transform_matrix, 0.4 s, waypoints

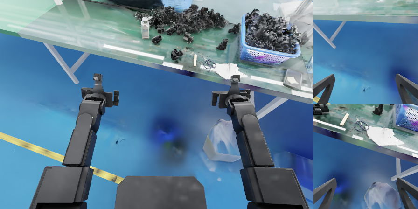R 601 -288 97, 83 -13 -55, -4 -98 17, 99. L 601 269 102, 84 9 -54, 1 -99 -16, 99. Base. Camera 220 26 618, 52 1 -85, 1 -100 0
right matrix: 0.562 -0.043 0.826 0.601 0.117 -0.984 -0.131 -0.288 0.819 0.170 -0.549 0.097; gripper: 0.099
left matrix: 0.544 0.010 0.839 0.601 -0.126 -0.988 0.093 0.269 0.830 -0.156 -0.536 0.102; gripper: 0.099
base: 0.000 0.000 0.000

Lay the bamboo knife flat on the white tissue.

right matrix: 0.561 -0.043 0.826 0.601 0.117 -0.984 -0.131 -0.288 0.819 0.170 -0.548 0.098
left matrix: 0.544 0.010 0.839 0.601 -0.126 -0.988 0.093 0.269 0.830 -0.156 -0.536 0.103
base: 0.014 -0.014 0.034
